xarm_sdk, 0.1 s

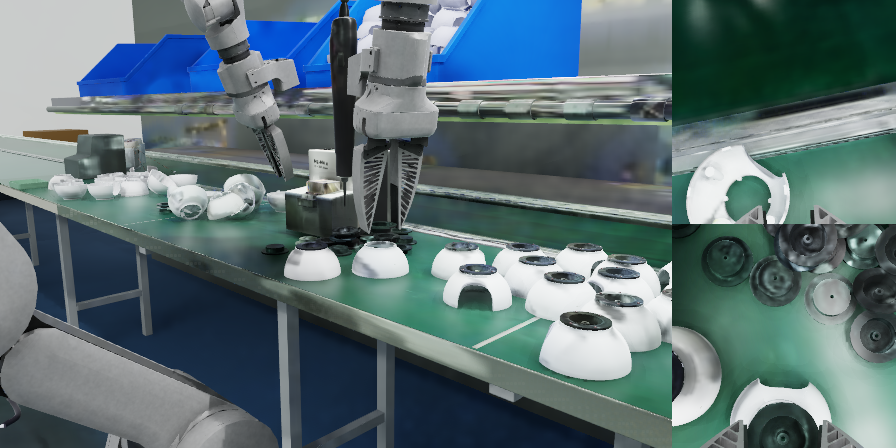R 493 -187 71, 4 18 -98, 97 -25 0, 38. L 647 227 90, 44 6 -90, -15 -98 -14, 23. Camera -73 -722 224, 66 73 -20, 74 -67 -1
right.set_servo_cartesian([493.2, -187.4, 71.5, -179.9, -10.4, 75.2])
right.set_gripper_position(272)
left.set_servo_cartesian([647.4, 226.8, 89.5, -171.1, -24.9, -12.7])
left.set_gripper_position(162)

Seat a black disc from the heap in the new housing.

right.set_servo_cartesian([491.2, -188.3, 64.6, -179.8, -10.3, 75.3])
right.set_gripper_position(243)
left.set_servo_cartesian([647.4, 226.9, 89.4, -171.1, -24.9, -12.8])
left.set_gripper_position(167)
